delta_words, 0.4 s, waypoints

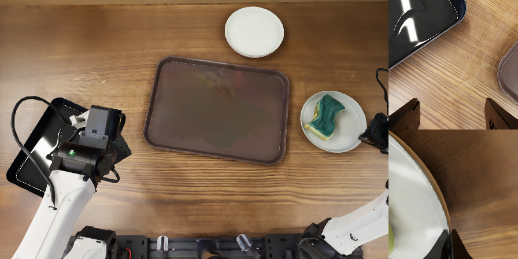R 466 866 262, -26 95 18, 80 32 -51, 3. L -207 769 205, -13 93 35, 85 -7 51, 51. Camera 904, 0 95 31, 100 0 0

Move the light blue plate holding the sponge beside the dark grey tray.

R left 3 down 10 near 6 tipnear 1 cw 1 tipleft 2 close 3 L left 52 near 16 ccw 5 tipright 1 close 1
